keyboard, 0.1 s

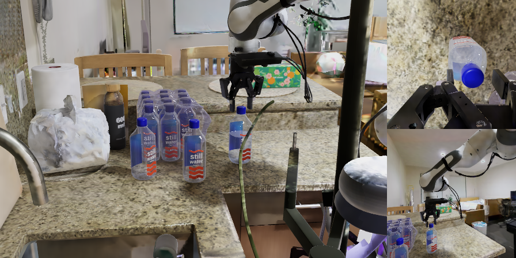R 146 368 1312, 1 100 -1, -93 1 -38, 56. Camera 547, 0 32 95, 100 0 0

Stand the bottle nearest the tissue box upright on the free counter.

-
